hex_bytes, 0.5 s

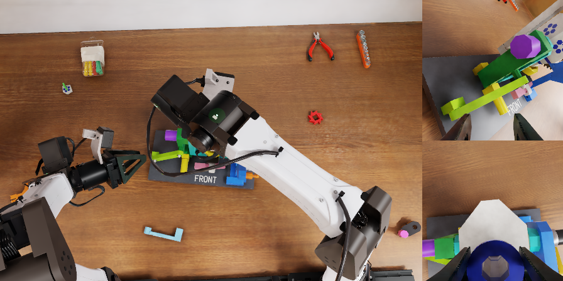R 9 673 309, 7 86 51, 99 1 -16, 38. L -168 806 270, 83 33 46, 55 -68 -49, 34. Camera 906, 1 93 36, 100 -1 0

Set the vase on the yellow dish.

804803805800800800C0D800800800800800800A27
